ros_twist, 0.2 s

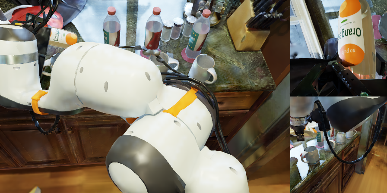R 585 498 439, 78 -21 -58, -54 24 -81, 55. Camera -27 197 1091, 54 -4 -84, 7 -99 9

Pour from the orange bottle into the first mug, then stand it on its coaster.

twist: {linear: {x: 0.024, y: -0.119, z: -0.037}, angular: {x: -0.70, y: -0.18, z: 0.01}}
gripper: {position: 0.014}
